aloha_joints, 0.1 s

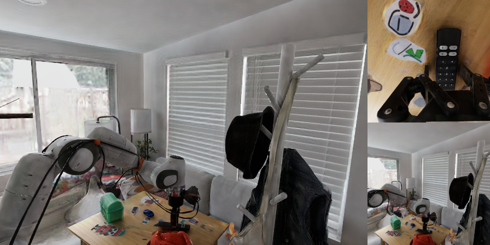R joints 4 19 -8 -107 3 127 -132, 625 -40 9, -1 -1 -100, -79 -61 1, 61. Camera -58 -730 650, 72 68 -14, 69 -72 3
[0.065, 0.336, -0.137, -1.874, 0.048, 2.211, -2.311, 0.70]

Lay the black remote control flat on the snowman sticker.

[0.066, 0.318, -0.136, -1.891, 0.047, 2.213, -2.311, 0.70]
